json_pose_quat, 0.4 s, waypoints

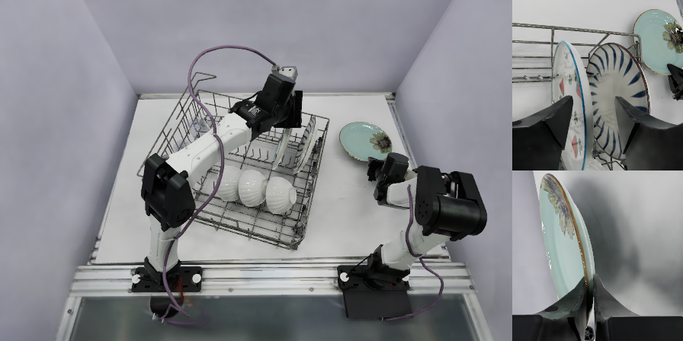R 397 -386 45, 79 -35 -50, -54 0 -84, 6. L 426 -69 244, 69 -46 -56, -33 -89 32, 44. Camera -111 43 856, 50 0 -87, -1 -100 0
{"right": {"position": [0.397, -0.386, 0.045], "rotation": [0.225, -0.550, 0.671, -0.444], "gripper": 0.006}, "left": {"position": [0.426, -0.069, 0.244], "rotation": [0.222, 0.878, -0.084, 0.415], "gripper": 0.044}}

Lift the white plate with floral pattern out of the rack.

{"right": {"position": [0.399, -0.386, 0.049], "rotation": [0.231, -0.549, 0.668, -0.446], "gripper": 0.000}, "left": {"position": [0.419, -0.065, 0.224], "rotation": [0.206, 0.894, -0.081, 0.390]}}
